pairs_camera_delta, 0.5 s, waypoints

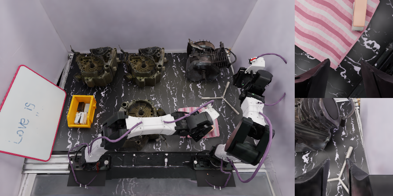R 473 -113 934, 9 -65 76, 100 9 -4, 29. L 237 157 888, 53 7 85, 57 71 -41, 52. Camera 949, 0 -51 -86

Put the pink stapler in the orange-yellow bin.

R: position x=+1 y=+0 z=+0 rotation rx=-0.1 ry=+0.0 rz=+0.0 grip=-1 | L: position x=+39 y=+8 z=+14 rotation rx=+0.8 ry=+2.7 rz=+0.2 grip=-1
